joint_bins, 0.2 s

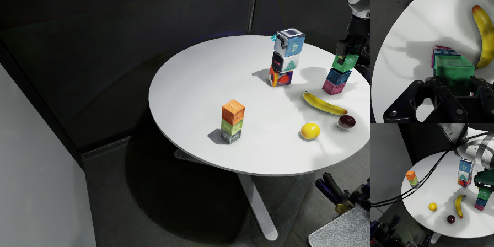R joints -30 48 2 -91 -4 138 -24, 609 -327 155, -2 -1 -100, 1 100 -1, 48. Camera 152 533 657, 65 -24 -72, -42 -90 -9

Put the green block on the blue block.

128 130 128 129 128 130 128 25
